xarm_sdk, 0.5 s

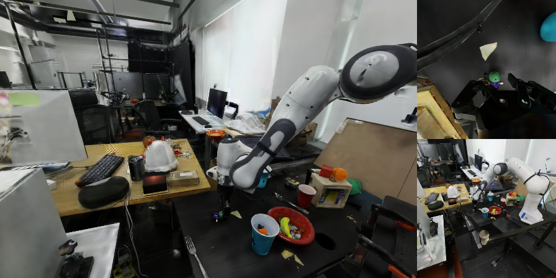R 623 165 34, -3 1 -100, -80 61 3, 61. Camera 247 601 602, 70 -61 -36, -65 -76 4
arm.set_servo_cartesian([623.0, 165.1, 34.1, 178.2, -0.6, -127.3])
arm.set_gripper_position(583)

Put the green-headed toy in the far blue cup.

arm.set_servo_cartesian([630.9, 168.2, 16.1, 180.0, 0.0, -128.5])
arm.set_gripper_position(576)
